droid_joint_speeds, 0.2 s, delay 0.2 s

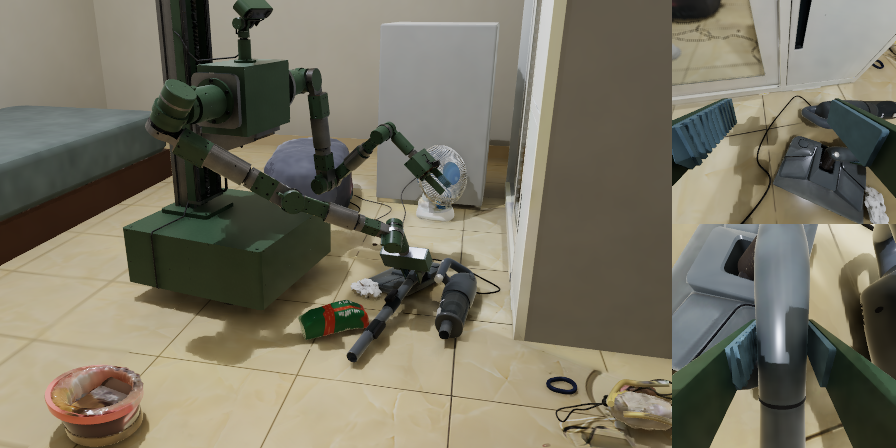R joints 145 -113 -119 -10 46 51 -75, 603 148 69, 9 55 -83, 100 -7 6, 38. L joints -95 -86 106 -128 8 85 -16, 631 383 325, 75 -1 -67, 0 -100 2, 86. Torso joints 149. Base. Camera 1082 -1608 918, -37 86 -34, 92 40 0

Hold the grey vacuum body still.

[-0.04, 0.04, -0.03, -0.24, -0.07, 0.14, 0.15, 0.80, 0.00, 0.00, 0.00, 0.00, 0.00, 0.00, 0.00, 0.00, 0.000, 0.000, 0.000, 0.00]
